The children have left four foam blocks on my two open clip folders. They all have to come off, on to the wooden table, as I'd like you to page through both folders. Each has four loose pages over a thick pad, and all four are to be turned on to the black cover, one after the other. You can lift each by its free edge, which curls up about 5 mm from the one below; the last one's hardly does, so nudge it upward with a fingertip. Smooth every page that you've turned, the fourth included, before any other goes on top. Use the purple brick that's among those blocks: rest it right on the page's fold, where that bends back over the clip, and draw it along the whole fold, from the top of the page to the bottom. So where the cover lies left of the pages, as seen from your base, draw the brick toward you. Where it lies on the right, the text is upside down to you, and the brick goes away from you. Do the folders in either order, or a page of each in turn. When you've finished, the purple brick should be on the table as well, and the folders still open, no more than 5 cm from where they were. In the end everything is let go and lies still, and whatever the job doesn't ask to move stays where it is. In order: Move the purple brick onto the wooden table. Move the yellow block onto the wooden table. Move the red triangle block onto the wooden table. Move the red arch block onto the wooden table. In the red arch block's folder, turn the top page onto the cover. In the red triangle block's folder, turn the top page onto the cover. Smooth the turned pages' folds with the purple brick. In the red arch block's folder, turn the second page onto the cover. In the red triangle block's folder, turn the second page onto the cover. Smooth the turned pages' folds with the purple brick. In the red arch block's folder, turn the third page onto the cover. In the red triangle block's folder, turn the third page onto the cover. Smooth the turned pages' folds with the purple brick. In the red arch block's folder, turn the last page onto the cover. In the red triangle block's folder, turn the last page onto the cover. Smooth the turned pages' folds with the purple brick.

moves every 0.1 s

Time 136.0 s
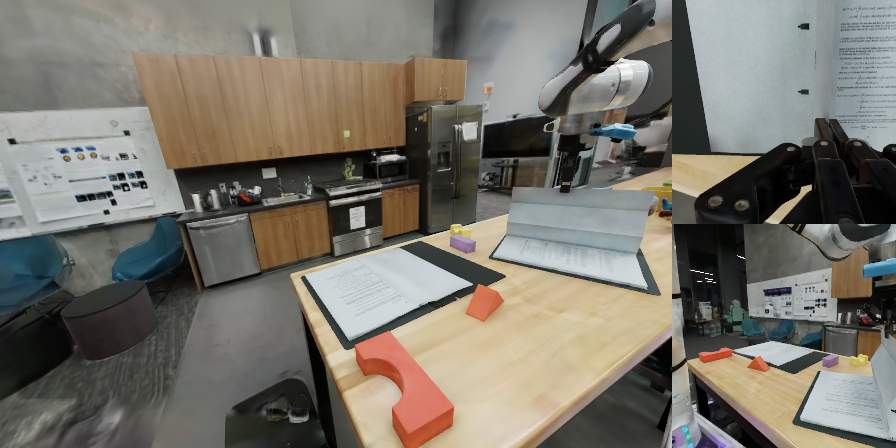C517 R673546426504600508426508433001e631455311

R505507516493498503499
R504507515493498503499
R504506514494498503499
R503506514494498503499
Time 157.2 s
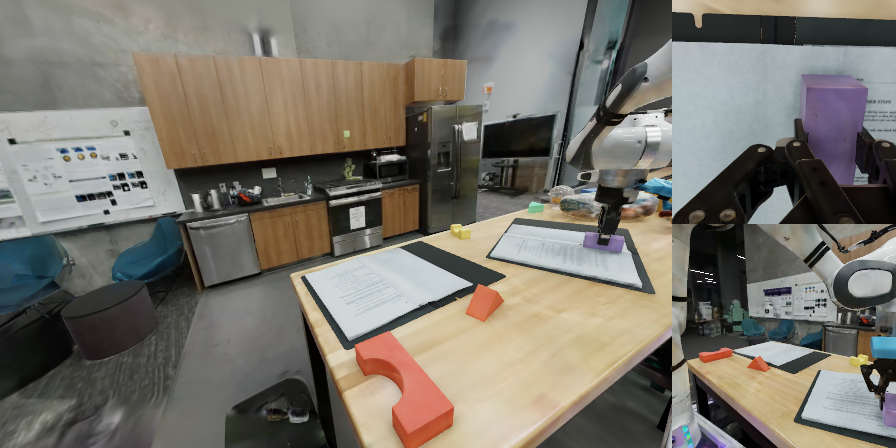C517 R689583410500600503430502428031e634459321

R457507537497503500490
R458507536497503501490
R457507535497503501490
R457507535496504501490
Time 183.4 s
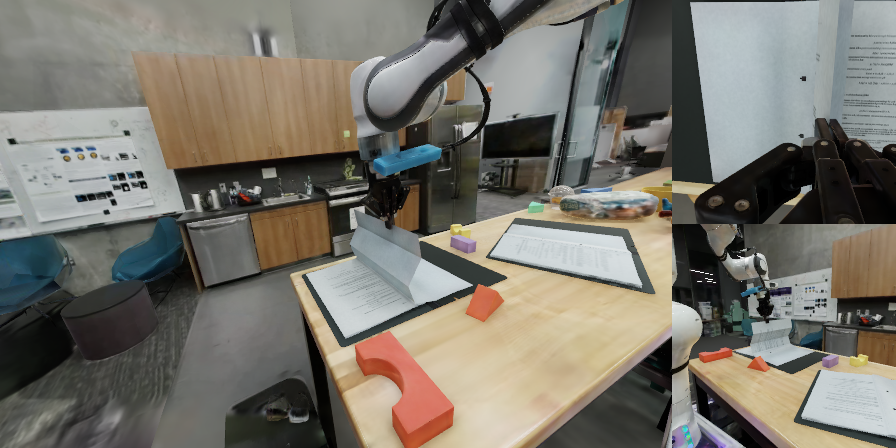C517 R530548386511599506408512462001e609454304

R514499501495497508499
R512499501496497506499
R508498500496497505499
R505498500496497505499
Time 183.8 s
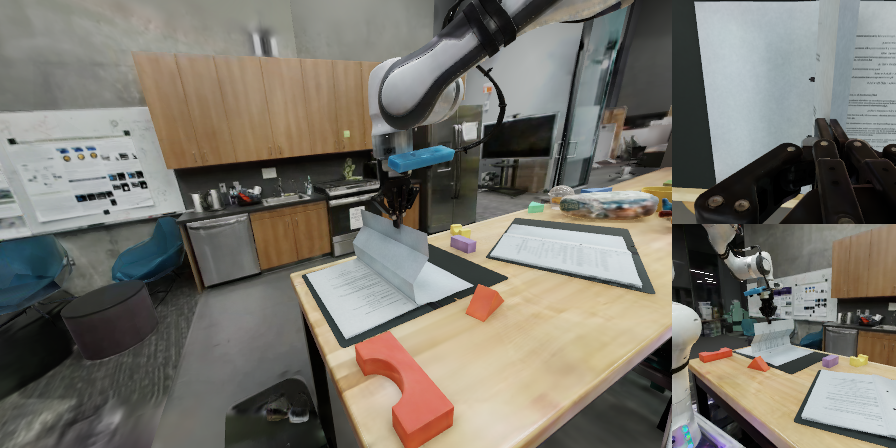C517 R535549388506600504408507462001e612453302

R504498500496497505499
R504498500496497505499
R505498500497497505499
R502497499497497504499
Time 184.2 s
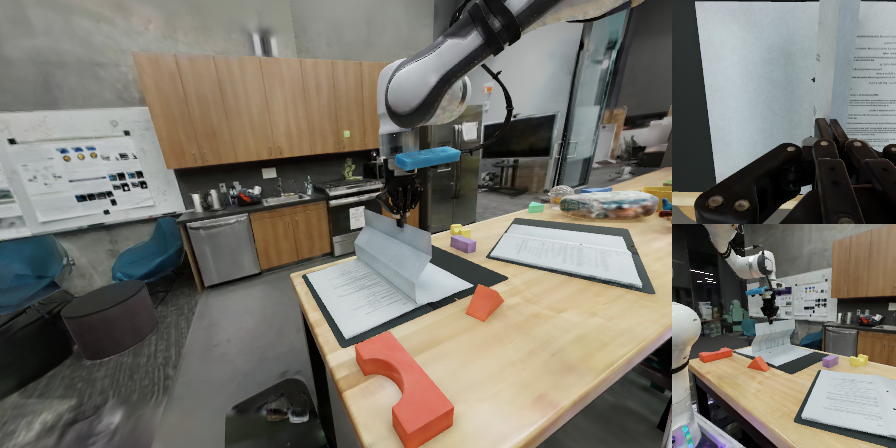C517 R537549388502600502407503462001e614453301

R500497498498497503499
R497497498498497502499
R495497497498497502499
R495497498498497502499
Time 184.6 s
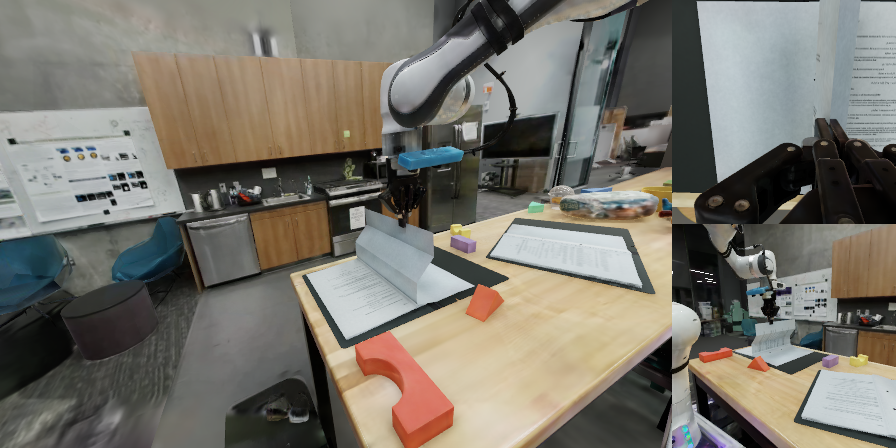C517 R538549388501600502408502462001e614453300

R495497498498497502499
R496497499498497501499
R497497500
R498498500
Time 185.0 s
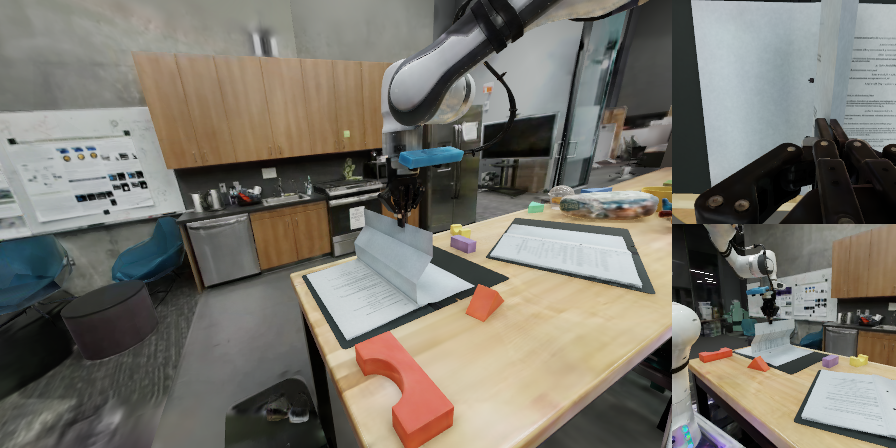C517 R537549388500600501408500460001e614453300

R498498501
R498498501
R499498501
hold
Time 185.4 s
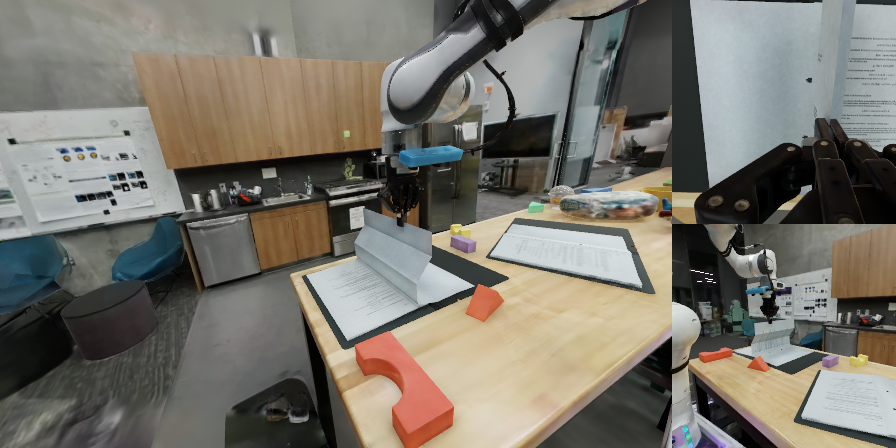C517 R537548387500600501409500459001e614453300

hold
hold
R500502502
R500502501
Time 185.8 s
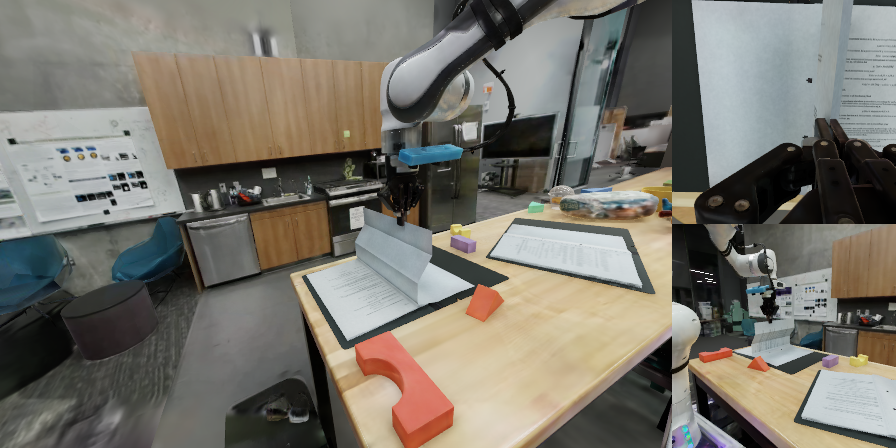C517 R537548388500600500409500459001e614453300

R499502501
R499501501
hold
hold
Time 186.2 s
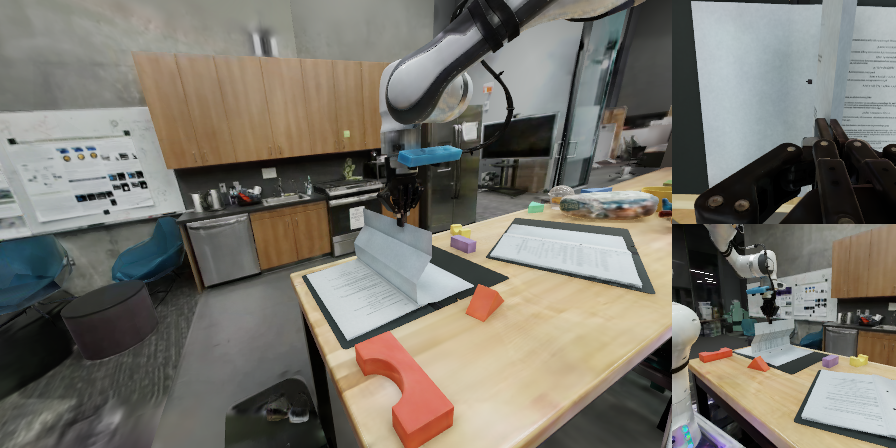C517 R537548388500600500409500459001e614453301

hold
hold
R512506506499501506540
R524512512496502511540
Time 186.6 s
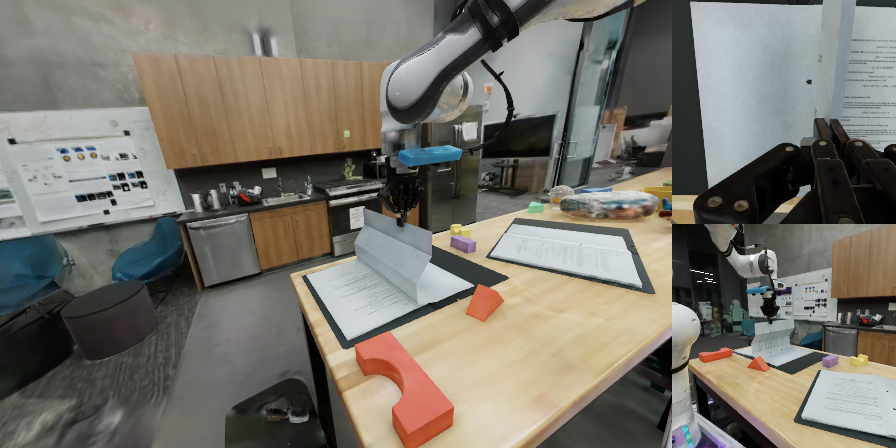C517 R537548388499600498409498459007e614453301

R532516515495502514540
R540522516495502516533
R540525513496502516525
R539527510496502517516
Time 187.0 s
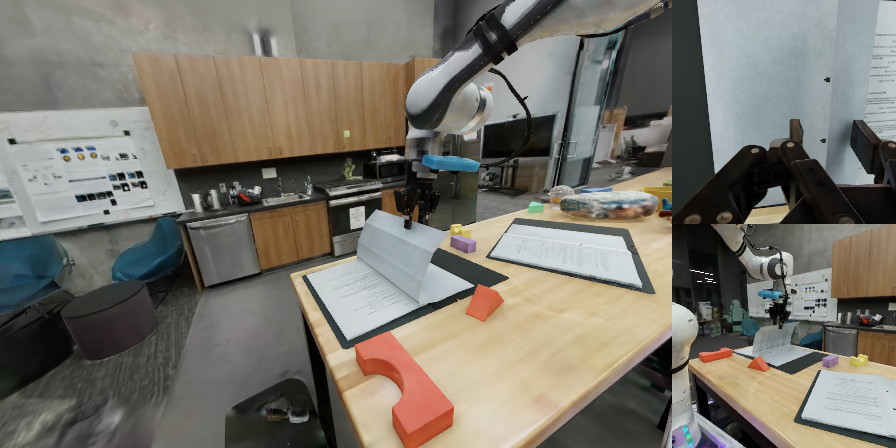C517 R548554395484598490409481462042e616453303

R536530507497501516507
R534532507497501515500
R533535508498501513500
R523528505499501509500
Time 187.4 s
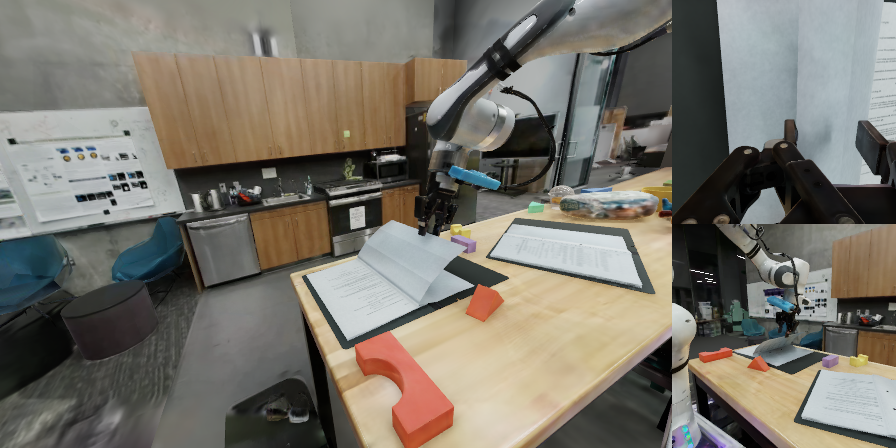C517 R558563398470594485413466464045e618454305

R520531506500501507500
R519535506500501506500
R521540507500501507500
R519533506500501505500
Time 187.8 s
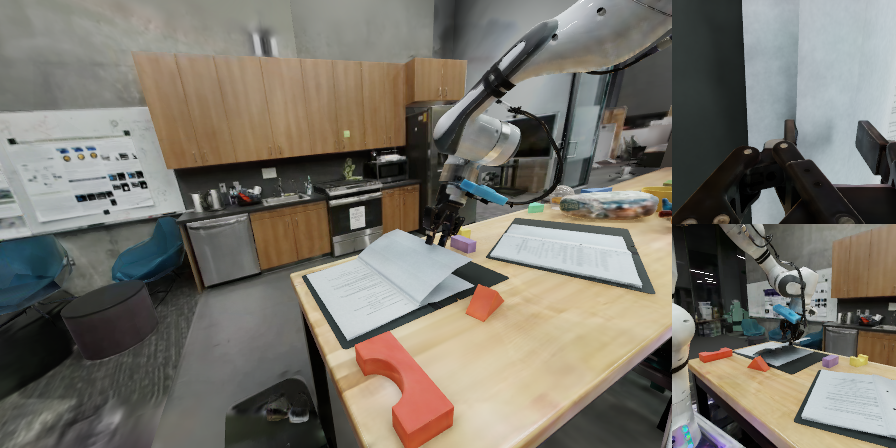C517 R563571400463591483416459464045e617455310

R528523509
R535512513
R539505516502502500500
R534483512505501493500
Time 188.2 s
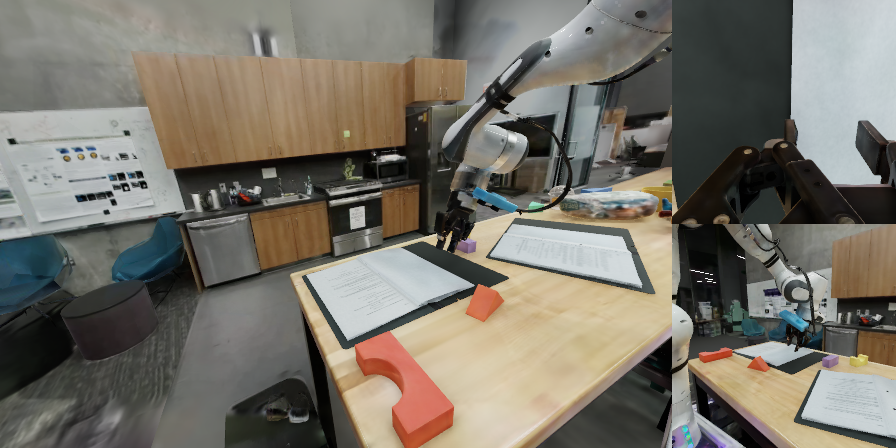C517 R573576404463591484416459465045e618456313

R526465505508500486500
R528465495510497481500
R532469487512497480500
R540483480513496480500
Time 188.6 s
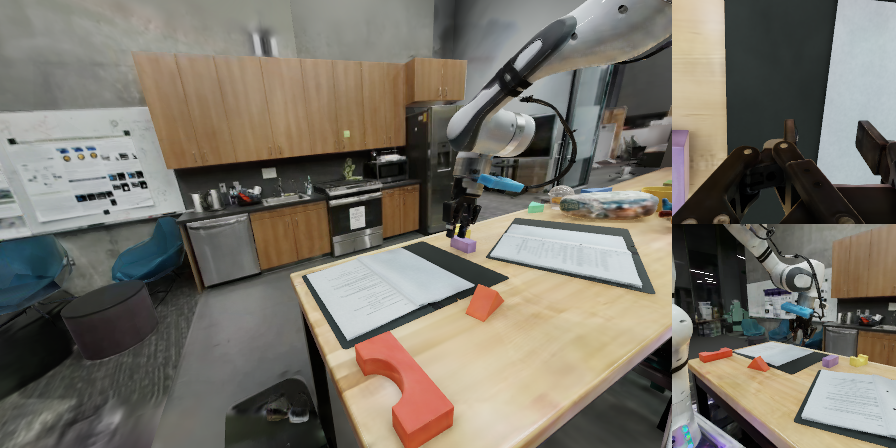C517 R582568407480598491413478456045e620454307

R547496477514496481500
R536502480511498487500
R537505480512497487500
R540505482513496486500
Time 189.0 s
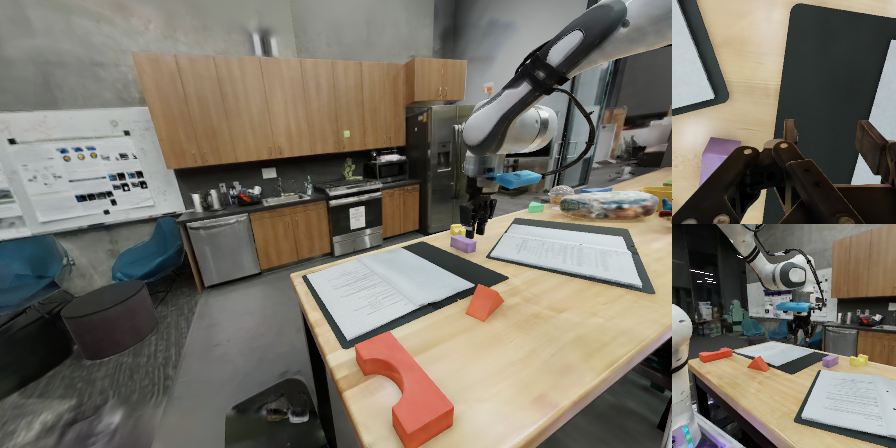C517 R594567403497600500414498449045e624452299

R532504484512497488500
R534504483513497488500
R537503482514496487500
R530502484512497490500
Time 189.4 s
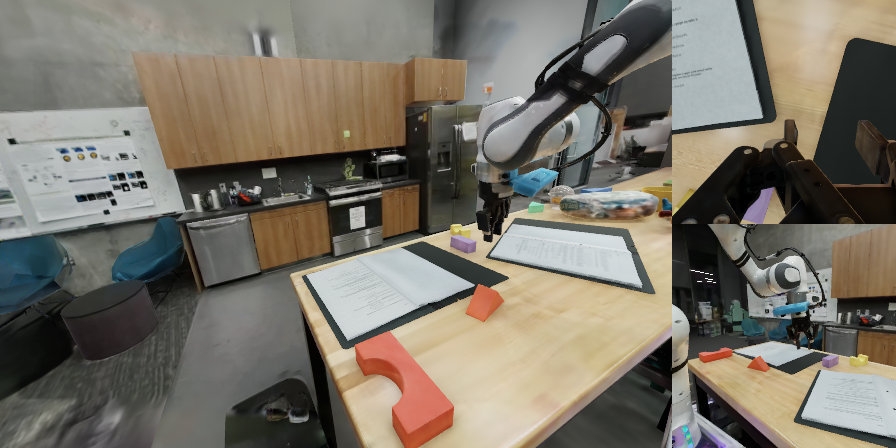C517 R606569401512599510418516445045e626452292

R532502482513496489500
R536502482514495487500
R528502484512496490500
R530503482513495489500
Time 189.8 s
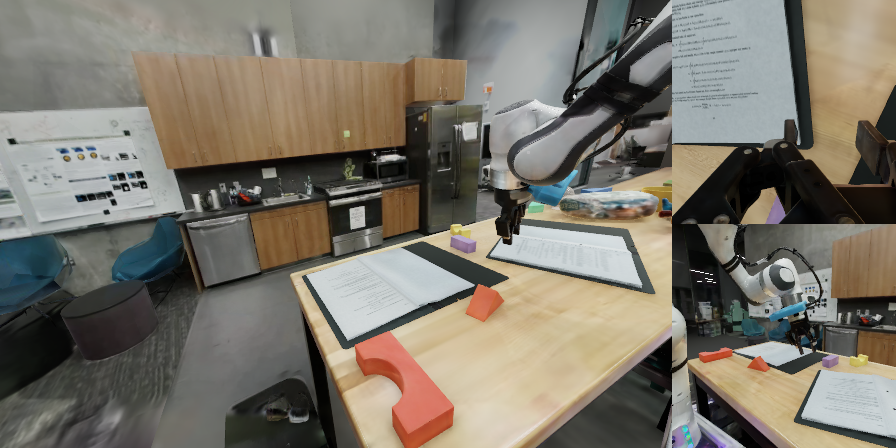C517 R617570399525595520425532443045e627451286

R533503482514494488500
R526503483512495491500
R528505481512494490500
R531505482513493489500
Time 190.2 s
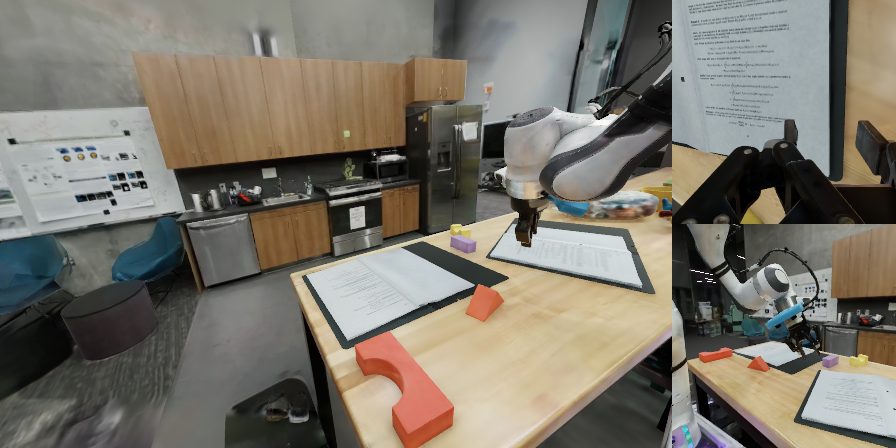C517 R628570397537588531434548442045e626452281

R524504484512494491500
R519517485510495494500
R513525487509496496500
R510531490507497497500
